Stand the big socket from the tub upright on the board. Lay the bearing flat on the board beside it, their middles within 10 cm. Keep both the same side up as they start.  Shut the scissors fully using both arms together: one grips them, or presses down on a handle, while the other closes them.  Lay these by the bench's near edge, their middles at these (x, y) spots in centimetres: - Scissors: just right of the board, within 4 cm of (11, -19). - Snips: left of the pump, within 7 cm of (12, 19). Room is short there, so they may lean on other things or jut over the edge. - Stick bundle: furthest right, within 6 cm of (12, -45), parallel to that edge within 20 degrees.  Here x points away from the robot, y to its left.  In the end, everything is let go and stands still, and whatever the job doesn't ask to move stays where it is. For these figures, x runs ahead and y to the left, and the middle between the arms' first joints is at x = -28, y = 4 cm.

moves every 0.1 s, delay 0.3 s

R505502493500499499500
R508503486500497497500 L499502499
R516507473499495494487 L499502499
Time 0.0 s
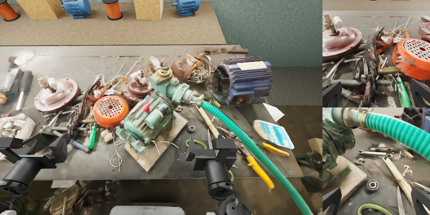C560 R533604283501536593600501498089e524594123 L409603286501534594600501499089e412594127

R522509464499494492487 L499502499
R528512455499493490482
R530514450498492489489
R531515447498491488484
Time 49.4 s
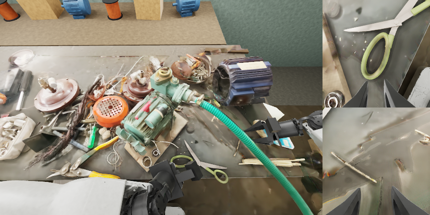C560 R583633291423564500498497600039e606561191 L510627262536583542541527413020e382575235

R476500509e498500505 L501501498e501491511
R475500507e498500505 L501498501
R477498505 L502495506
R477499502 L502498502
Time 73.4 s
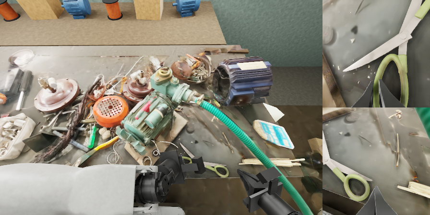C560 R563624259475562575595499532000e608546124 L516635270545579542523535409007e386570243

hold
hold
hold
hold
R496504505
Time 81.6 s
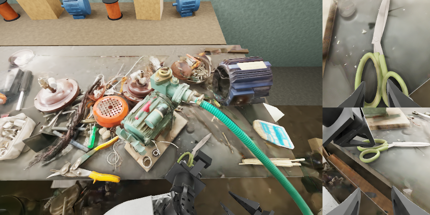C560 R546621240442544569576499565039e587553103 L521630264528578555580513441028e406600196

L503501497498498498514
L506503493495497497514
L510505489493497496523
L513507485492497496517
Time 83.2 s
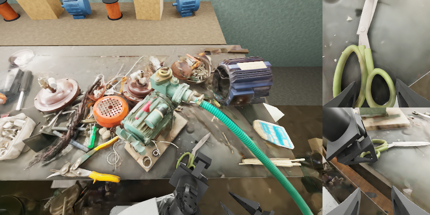C560 R546621240442544569576499565039e587553103 L525635260530582548583502445049e412603187

hold
hold
hold
hold
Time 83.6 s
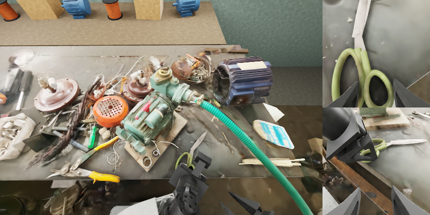C560 R546621240442544569576499565039e587553103 L525635260530582548583502445044e412603187

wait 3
L499499500500504500500
L498498500500507500500
L494499502500513500500
L491499504500516501500
L487500507501519501500
L487499508502519501500e457475559
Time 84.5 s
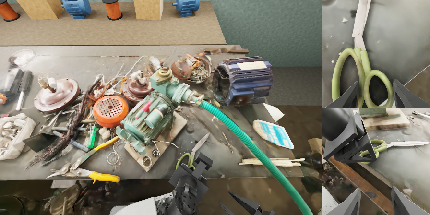C560 R546621240442544569576499565039e587553103 L526635259534582545579501439044e409602190

L486499509502520502500e458467566
L487498509502522501500e460460570
L486498510501524501500e462453572
L485498510501526501500e464447574
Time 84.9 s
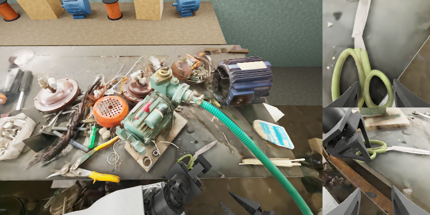C560 R546621240442544569576499565039e587553103 L523635258545582534559501419044e396595208

L484499511502524501500e469446569
L485499511502523501500e474447563
L486500511501519501500e480453553
L487501512502515501500e485461542
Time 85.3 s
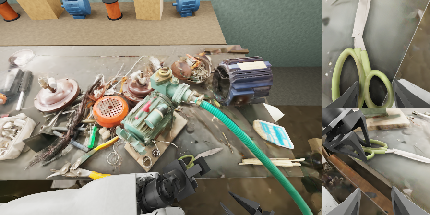C560 R546621240442544569576499565039e587553103 L522635257552582523541500409044e388585224

L489501512502509502500e490473528
L491500511502503502500e495486514
L495501507
hold
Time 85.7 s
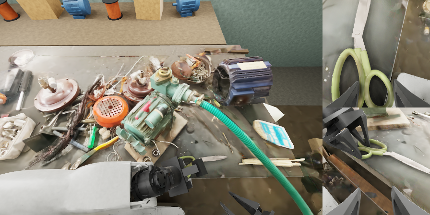C560 R546621240442544569576499565039e587553103 L519635258556582513523500403044e384575237

hold
hold
L500501498
hold
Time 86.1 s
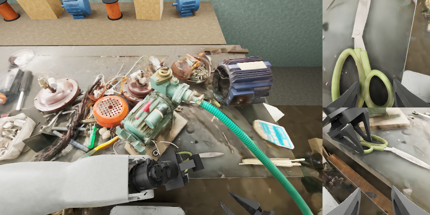C560 R546621240442544569576499565039e587553103 L518635261555582515524502403044e383572240

hold
L499500497
L499499496
L498500496
L498501496
L499501498
Le499496504
Le499496504
hold
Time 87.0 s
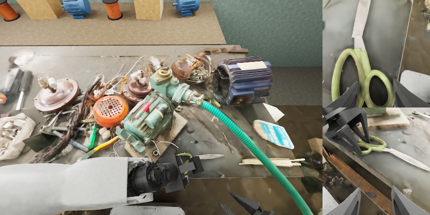C560 R546621240442544569576499565039e587553103 L518635260555582515523502403044e382572239

L499500502
L499499502
L499499502
hold
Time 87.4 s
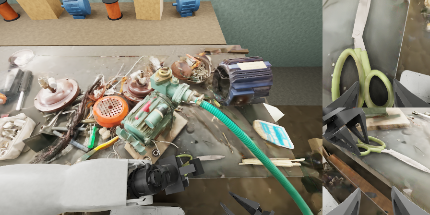C560 R546621240442544569576499565039e587553103 L518635259555582515523502403044e382571240

hold
L499500501500500500505
L499500501500500500505
L500500500
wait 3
L501499500500500500509
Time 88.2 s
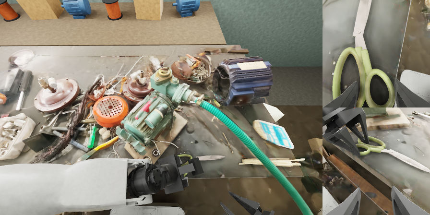C560 R546621240442544569576499565039e587553103 L517635259555582515523502403047e382571240

L501499500500500500509
L500496500500500500506
L500493500
L500490499502499500500
L501486500505497499500
L501484491505494497500
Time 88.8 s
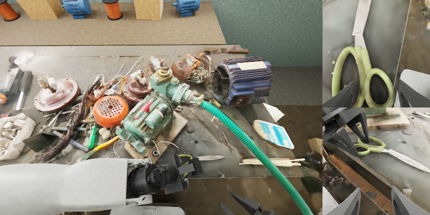C560 R546621240442544569576499565039e587553103 L517635258554583514523502403055e382571239

L501485480503493496500e494510485
L496484469500492494500e488511480
L491481471501490492500
L485481479502490492496
